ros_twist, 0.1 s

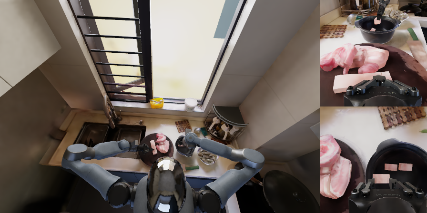R 435 -147 325, 25 12 -96, 5 -99 -11, 32. L 384 96 280, 19 -80 -58, -97 -23 0, 0. Camera -56 25 1433, 64 4 -76, 8 -100 2

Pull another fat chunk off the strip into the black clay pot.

right_twist: {linear: {x: 0.035, y: -0.055, z: -0.122}, angular: {x: 0.04, y: 0.08, z: -0.09}}
right_gripper: {position: 0.029}
left_twist: {linear: {x: 0.000, y: 0.000, z: 0.000}, angular: {x: 0.00, y: 0.00, z: 0.00}}
left_gripper: {position: 0.000}
